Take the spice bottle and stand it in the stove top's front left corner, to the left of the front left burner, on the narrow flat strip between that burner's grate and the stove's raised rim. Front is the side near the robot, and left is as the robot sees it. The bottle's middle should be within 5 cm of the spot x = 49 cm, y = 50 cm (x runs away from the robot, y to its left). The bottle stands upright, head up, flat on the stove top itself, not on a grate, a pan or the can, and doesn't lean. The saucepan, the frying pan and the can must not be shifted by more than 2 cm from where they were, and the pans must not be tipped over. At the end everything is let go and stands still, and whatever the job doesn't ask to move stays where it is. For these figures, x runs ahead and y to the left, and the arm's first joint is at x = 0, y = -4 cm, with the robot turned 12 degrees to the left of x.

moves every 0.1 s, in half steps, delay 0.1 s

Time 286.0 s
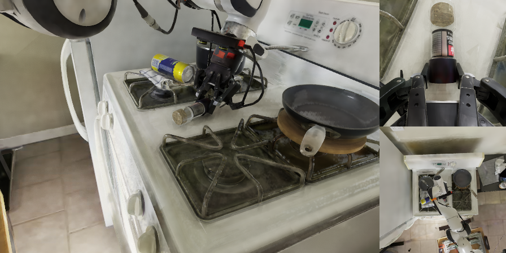C532 R513582401461584463570500428041e456509347

R497500497498500499460
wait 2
R499500497
R500500496
R500500496
R500500496
R500500496
R500500496
R500500496
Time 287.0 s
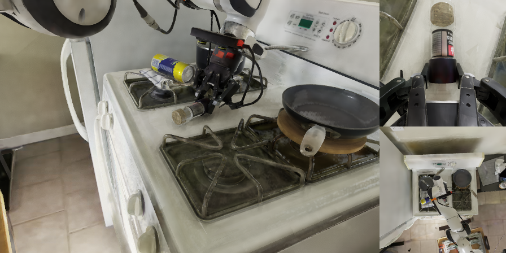C532 R512582401461584462569500428041e455509347

hold
hold
hold
R504500501
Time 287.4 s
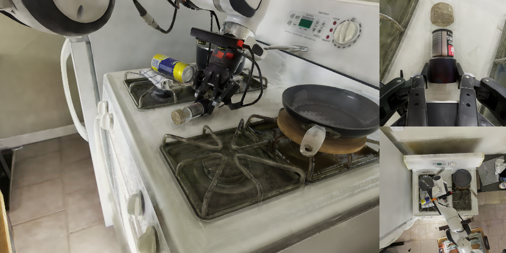C532 R512582400461584462569500428041e455508347

R505500504
R505500504
R505500504
R505500504
R505500504
R504500501
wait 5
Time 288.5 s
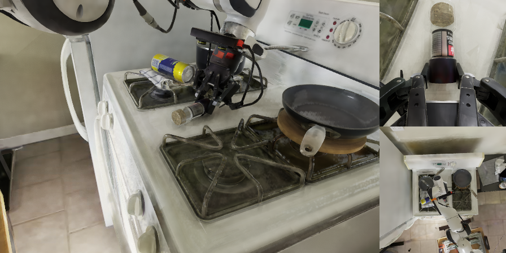C532 R512582400461584462569500428041e455508347

hold
R502484501
R502466501
R500440500
R499418497
R498398495506498496490
R499414493509498495490
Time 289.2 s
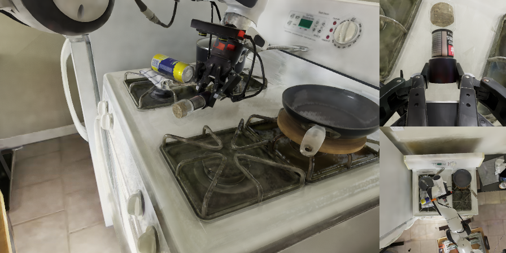C532 R513574402463585464570500428041e455506346

R496404490515496489490
R493392486525494482490
R487376484531492476490
R473362482536492474490
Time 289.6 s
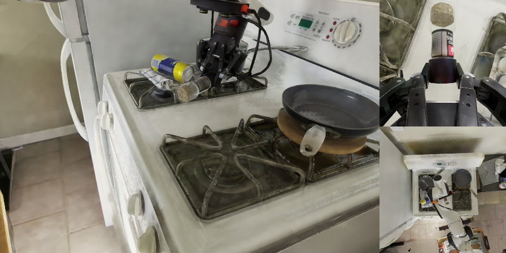C532 R517561405473593474571501429041e449492341

R461356480537492472490
R443368492540492471490
R431382507540490471490
R419414524537490472490
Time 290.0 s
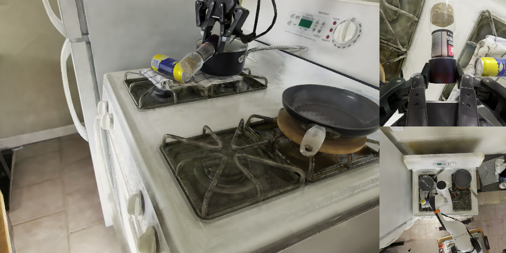C532 R516538407490599494574503432041e437472329

R412438536534492475490
R419462536528494479490
R420480543527496481490
R424490549528496479490
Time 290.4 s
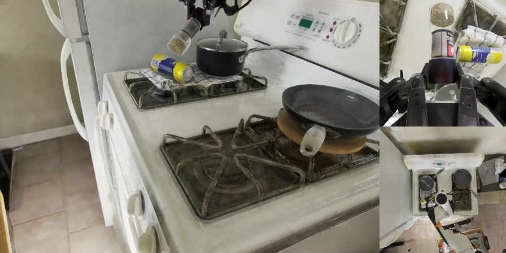C532 R506529415503599511578505437041e424461319

R429494549527498481490
R425498552528498479490
R424498554529498477490
R430498550526500478490
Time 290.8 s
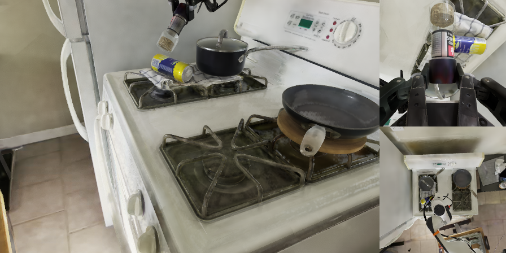C532 R497528425513596526580505440041e417457313

R428498551528500479490
R429496553529500477490
R437496550528498479490
R433496553528498479490
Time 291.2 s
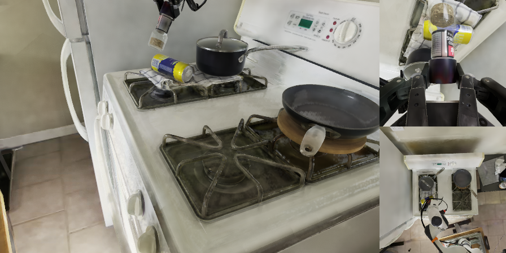C532 R488528435524588540582504443041e412455309

R434496557528498479490
R440494553528500479490
R436496558530498480490
R435494560530498480490
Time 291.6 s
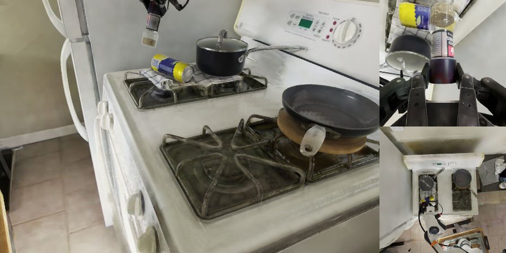C532 R479528445533578553584502445041e410455308

R440494558529498482490
R446498558526500483490
R464502546522500489490
R472504547521500491490
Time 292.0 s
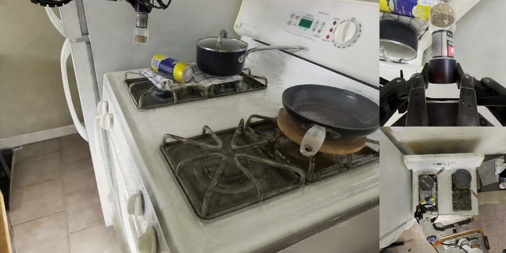C532 R469528452539566564585499448041e410455309

R483504543518500492490
R482500551521502491490
R480516561518502492490
R476532570517502494490
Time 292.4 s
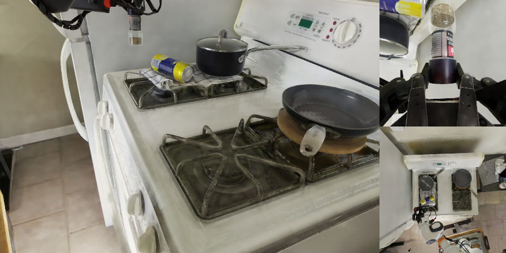C532 R463530456542559569586498449041e411456312

R478540571515502495490
R490556563512504498490
R502568553507506499490
R511562543507506499490
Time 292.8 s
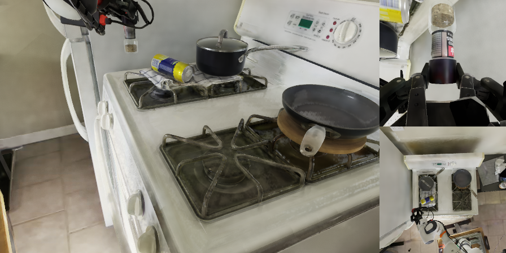C532 R457540461541556572587499451041e414458319

R516560536507506499490
R517550533507506499490
R518540531507506499490
R516522530507506499490
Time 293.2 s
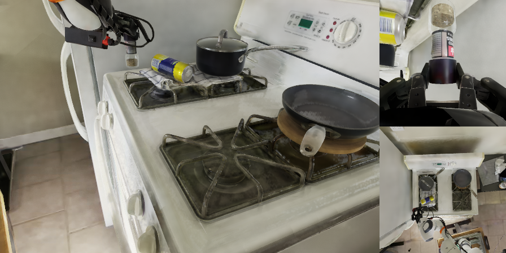C532 R458551462541556571587499450041e416461324

R514516529507506499490
R514510529507506499490
R515508528507504499490
R516508526507504499490
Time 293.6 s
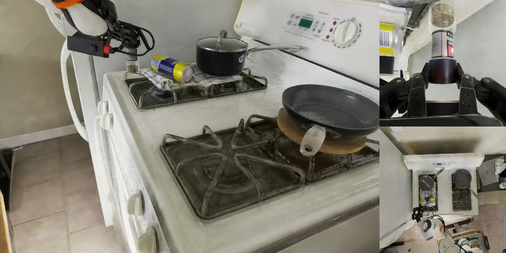C532 R458556462541557571587499450041e417462327

R516506526508504497490
R516504526508506497490
R516504526507506499490
R516504526507504499490
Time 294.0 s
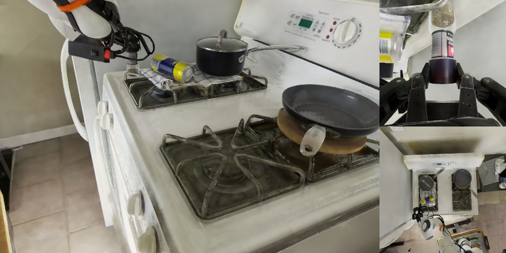C532 R457559462542556571587499450041e418463328

R516498524507504499490
R518492525507504499490
R517492522507506499490
R517492522507506499490
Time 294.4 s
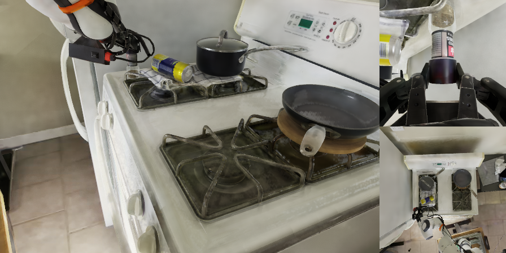C532 R457559463542556572587499450041e418463329

R517492522507504499490
R517492522505504498490
R514492519505504498490
R509494515
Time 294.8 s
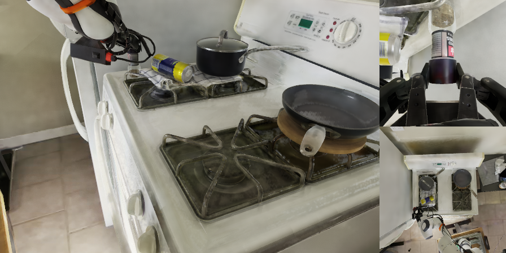C532 R459559464543555572586499449041e419464329

R505496509
R500496504
hold
hold
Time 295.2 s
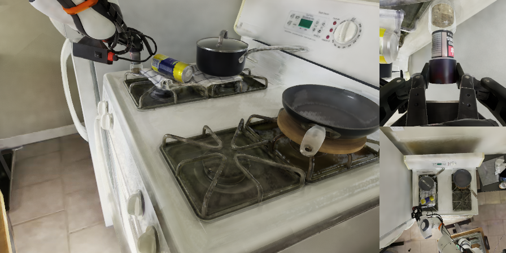C532 R460559466544554572586500448041e419465330

hold
R500500496
R500500496
R500500496
R500500496
R500500496
R500500496
R500500496
R500500496
R500500496
R500500496
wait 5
R499500497
R499506497
R500510500
R500512500
R501514503
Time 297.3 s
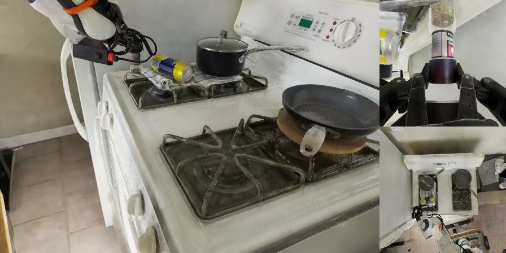C532 R459560465544554572586499449041e419464330

R500516504
R500520504
R500524504
R500526504
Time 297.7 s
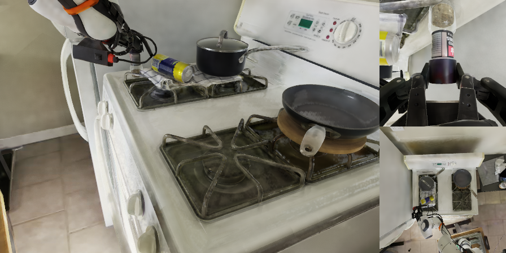C532 R459560465544553572586499449041e419464330

R500530504
R502528505
R502528505
R502528505
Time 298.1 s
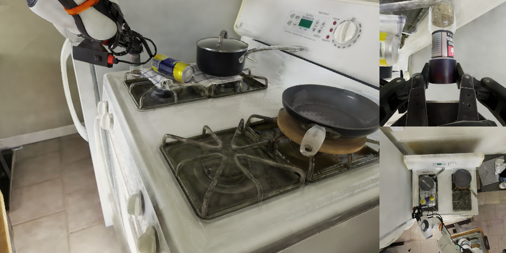C532 R459560465544553573586499449041e419464330

R500528504
R500528504
R500528504
R500500500500500500490
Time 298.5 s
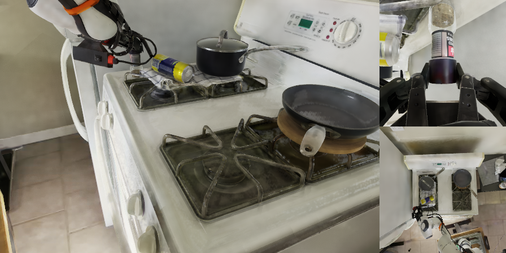C532 R460560465544552573586499448041e419464330

hold
hold
hold
R500500500500500500529
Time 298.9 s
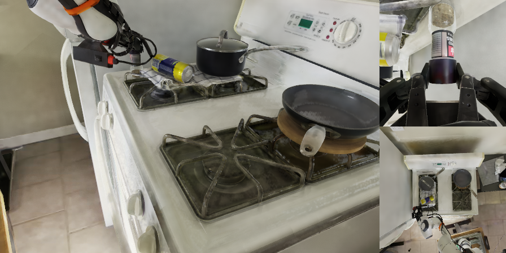C532 R460560465544552573586499448041e419465330

R500500500500500500529
R500500500500500500529
R499500502500500500522
R499498502500500500513
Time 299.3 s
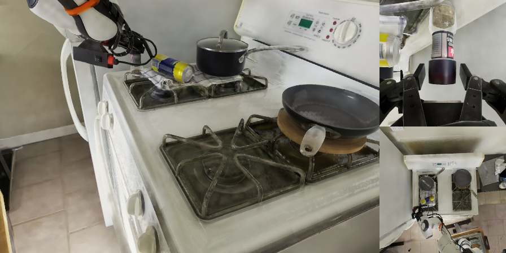C532 R460560465544552573586499448068e419465330

hold
hold
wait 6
R494484493500500500507
R489470485500500500507
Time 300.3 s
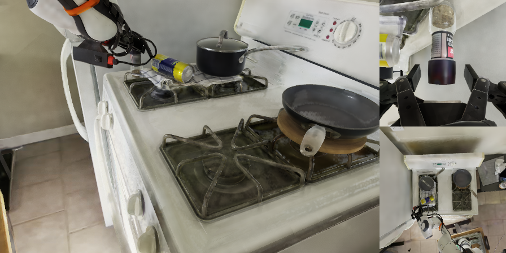C532 R460560465544552573586499448072e419464329

R477442465500500500514
R468422446500500500508
R457402424499500502510
R450388411
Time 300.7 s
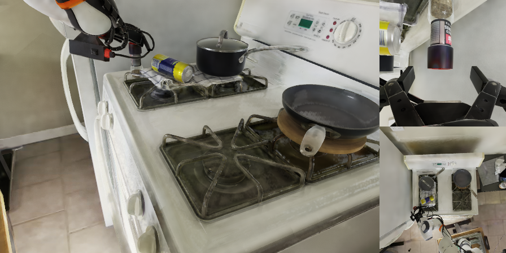C532 R457552463545552573586499448087e416461324

R453392408
R459402408
R474438425
R486470445
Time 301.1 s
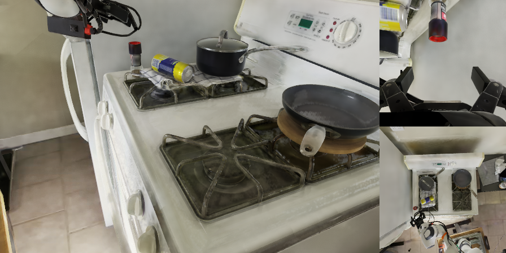C532 R451536454545551573586499448090e409456312

R495494464
R498506478
R500508485
R501504487
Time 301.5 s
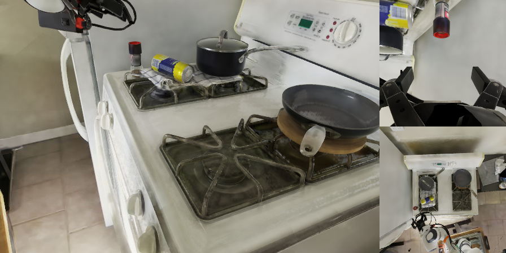C532 R450535450545551573585499448090e406454307

R499502491
R499498493
R497496497
R496496499
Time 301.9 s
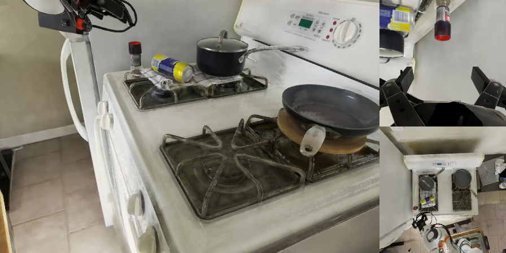C532 R450535449544553573585500448090e406454306

hold
hold
hold
hold
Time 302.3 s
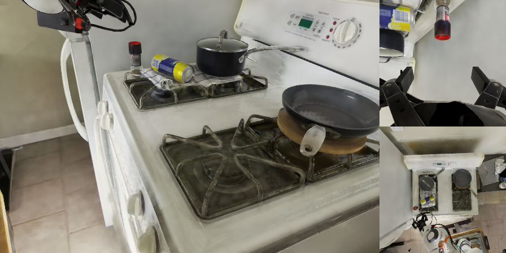C532 R450535449544552573585500448090e406454306

hold
hold
hold
hold
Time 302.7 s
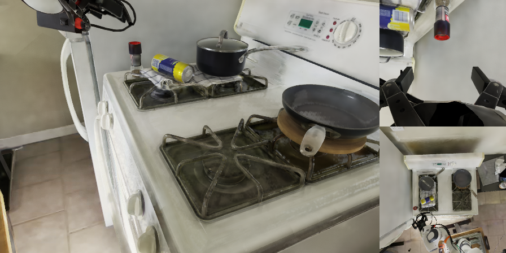C532 R450535449544552573586500448090e406454306

hold
hold
hold
hold
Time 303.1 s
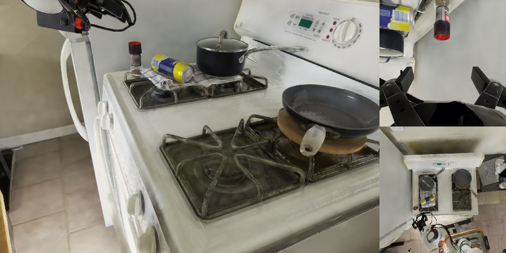C532 R450535449544552573586500448090e406454306

hold
hold
hold
hold
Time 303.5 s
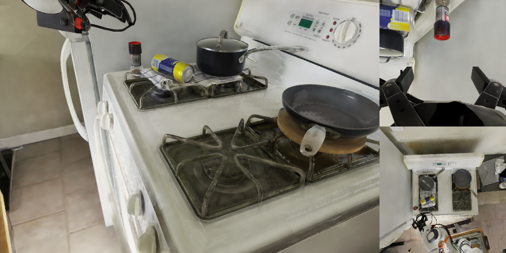C532 R450535449544552573586500448090e406454306

done
